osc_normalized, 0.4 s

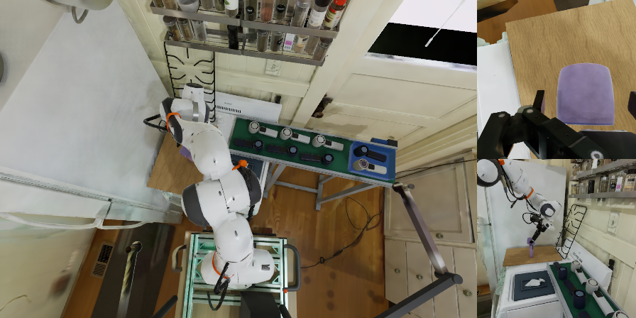R 482 292 171, -52 24 -82, 41 91 0, 86. Camera 132 -7 1152, 31 3 -95, 6 -100 -1

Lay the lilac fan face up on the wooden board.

[0.000, 0.003, 0.000, 0.000, 0.000, 0.000, -0.99]
